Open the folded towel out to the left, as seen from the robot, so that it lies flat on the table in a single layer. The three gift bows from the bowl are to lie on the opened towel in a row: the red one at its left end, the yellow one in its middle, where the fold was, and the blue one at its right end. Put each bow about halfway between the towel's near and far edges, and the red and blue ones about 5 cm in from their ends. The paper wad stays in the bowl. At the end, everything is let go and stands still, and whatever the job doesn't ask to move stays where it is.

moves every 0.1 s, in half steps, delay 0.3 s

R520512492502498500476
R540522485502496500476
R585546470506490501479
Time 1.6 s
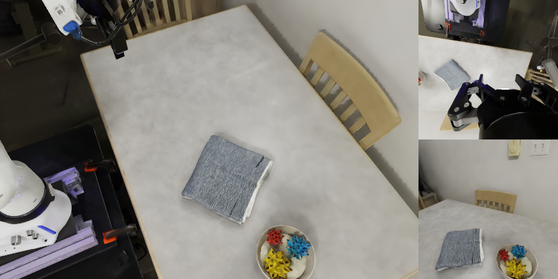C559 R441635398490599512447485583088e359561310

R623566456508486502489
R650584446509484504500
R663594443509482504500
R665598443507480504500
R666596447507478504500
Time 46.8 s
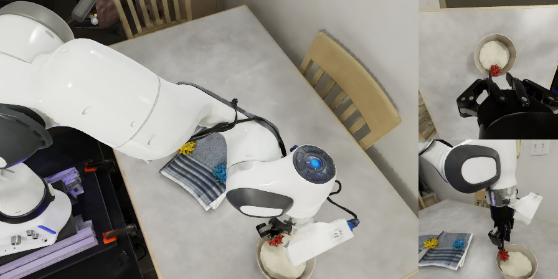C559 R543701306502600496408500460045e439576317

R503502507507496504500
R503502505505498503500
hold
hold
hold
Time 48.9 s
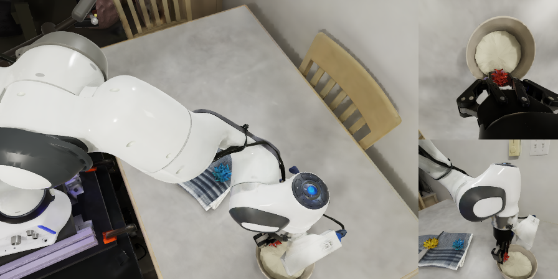C559 R542720307497600502410498455045e448586315

R507502495497498495500
R505502495
R503504497
hold
hold
hold
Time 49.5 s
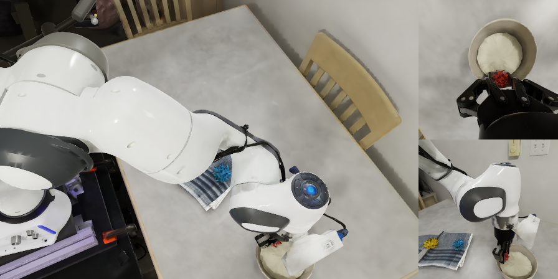C559 R544720307499600501411500455045e448586315

R496498499
R496498499
R496498501
R496498499
R496498499
R498496500
R498496500
R498496500500502500460
R498496500500502500460
R498496500500502500460
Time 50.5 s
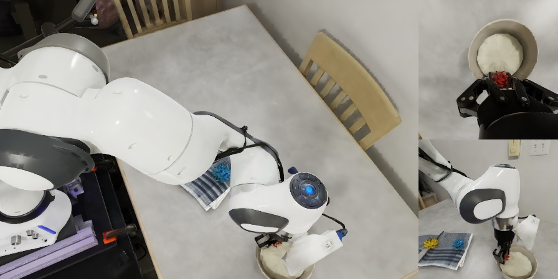C559 R544721306500600500411500454045e448586315

R498496502500500500467
R498496502500500500471
R498496502500500500471
R498496502500500500471
hold
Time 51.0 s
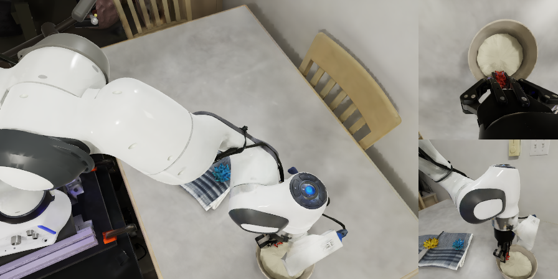C559 R544721306500600500411500455028e448586315

hold
hold
hold
R500478500
R502456500
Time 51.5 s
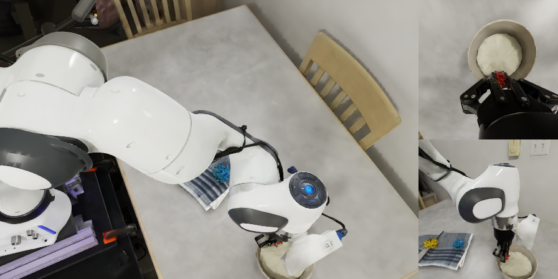C559 R543720306500600500411500455028e447585315

R493410513
R480374524
R445390572
R412420615
R384462648499512504490
R373490664499524506490
R373504662500534502490
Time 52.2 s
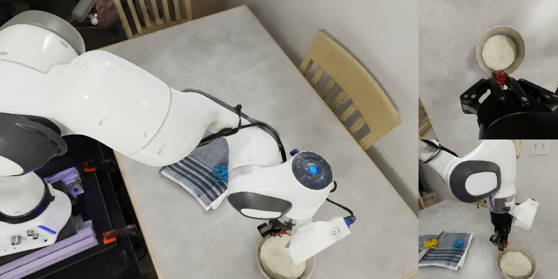C559 R543705311502600500411502455028e440578318

R379506655498540500490
R380504647498544498490
R383502644498544498490
R384500642498544498490
R384498640498544498490
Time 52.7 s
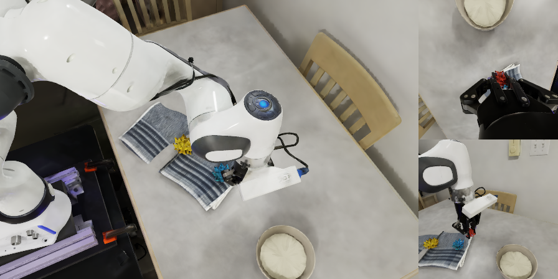C559 R521704343499600500404499471028e428568328

R383498637500544498490
R383498637500544498490
R383500635500546498490
R381500637500546498490
R379502635501546496490
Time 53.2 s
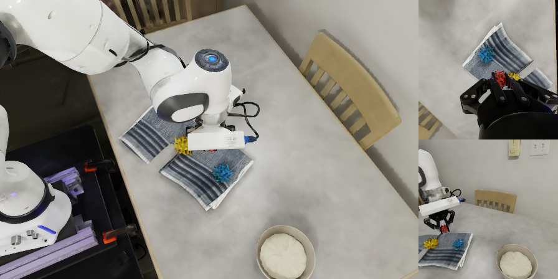C559 R498706372499600500400499499028e418563336

R377504634499544496490
R378510622498534498490
R378514614500524498490
R389530571500514498490
R400546535500508498490
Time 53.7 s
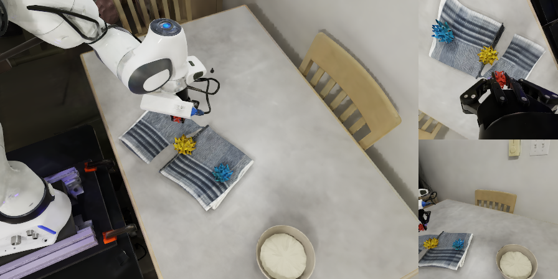C559 R472708399499600500404499527028e411561342

R426562493
R447572472
R471574473
R488572481
R499560496
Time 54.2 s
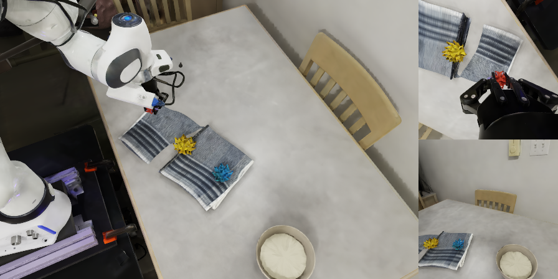C559 R451714408500600499406501534028e408561347

R505550507
R509538512
R511532515
R515522516
R516516518
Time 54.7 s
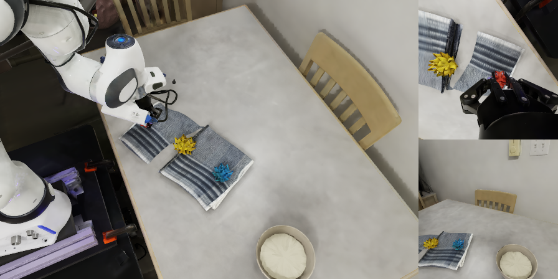C559 R446724403500600500406500535028e413564350

R516514518
R518512519
R517512516
R517512516
R513512513
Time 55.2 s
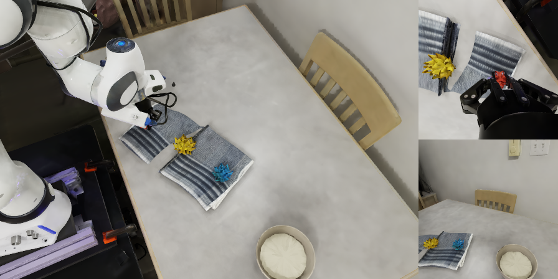C559 R446726403500600500406500535028e414565352

R510510510
R505506505
hold
hold
R498496498
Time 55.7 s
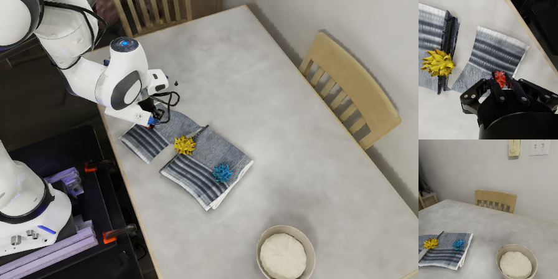C559 R448727405500600500406500535028e416567354

R498496498
R498496498
R498496498
R498496498
R498496498
R498496498
R498496498
R498496498500500500522
R498496498500500500523
R498496498500500500523
R498496498500500500515
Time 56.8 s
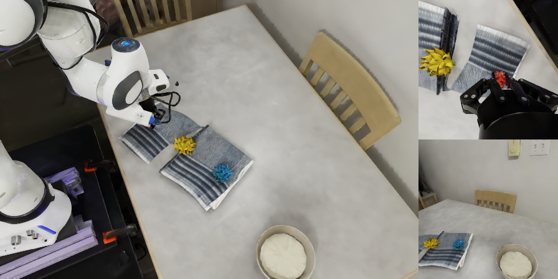C559 R448728405500600500406500535028e416567354

R498496498500500500507
R498496498
R498498498
hold
hold
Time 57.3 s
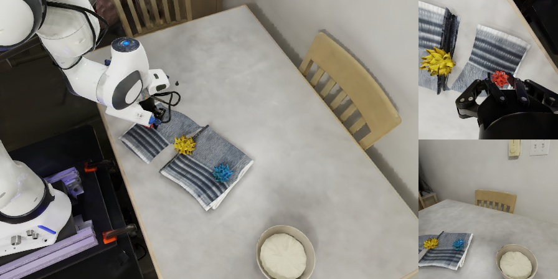C559 R448728405500600500406500535051e416567354

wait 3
R500480500
R502462502
R510418510
R521382517
R534374530
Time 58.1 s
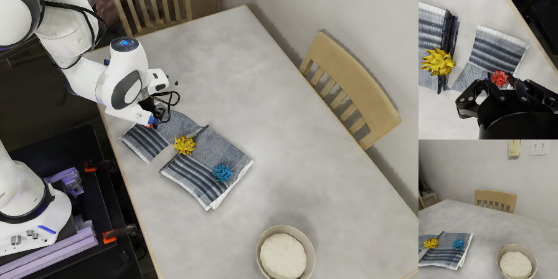C559 R448727405500600500406500535051e415566353

R544380541
R538416539
R531450536
R519480523501496504500
R513498515501496504500
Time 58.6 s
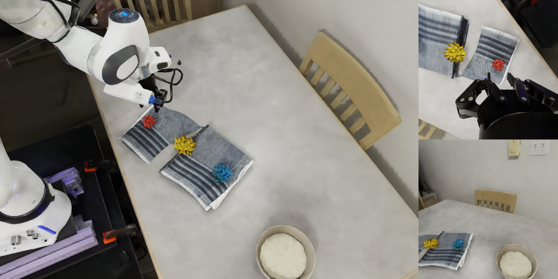C559 R452708410501600500407501536051e404560345

R508504510501496504500
R506506508499496504500
R506506510499496504500
R506506510499496504500
R506506510
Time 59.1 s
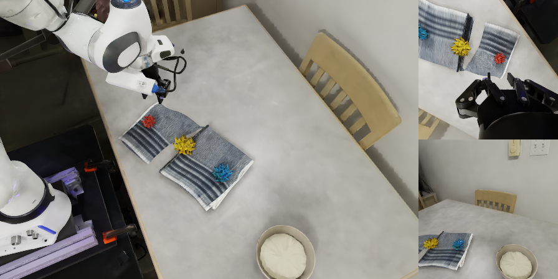C559 R455703413502600500407502536051e402559343

R504506509
R503506507
R501506504
hold
hold
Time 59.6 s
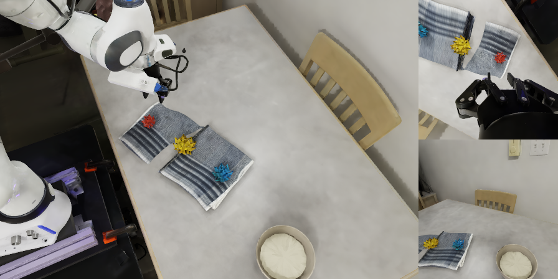C559 R455703413501600500406501534051e402559344

hold
R498496498
R498496498
R498496498
R498496498
R498496498
R498496498
R500496498
R500496498
R500496498
R498496498
R498498498
R499500496
R497500495
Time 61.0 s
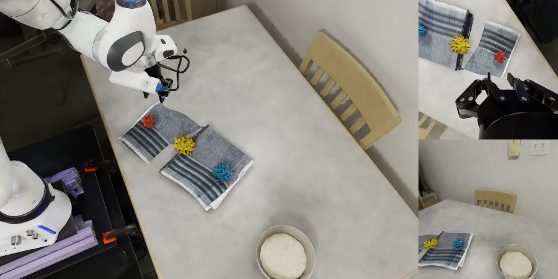C559 R455704414500600500406500534051e404560345

R497502495
R498502498
R498500498
hold
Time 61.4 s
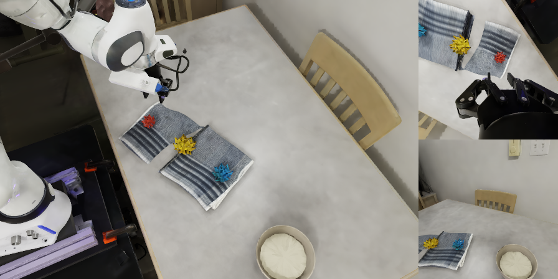C559 R455704414500600500406500534051e403560344

done
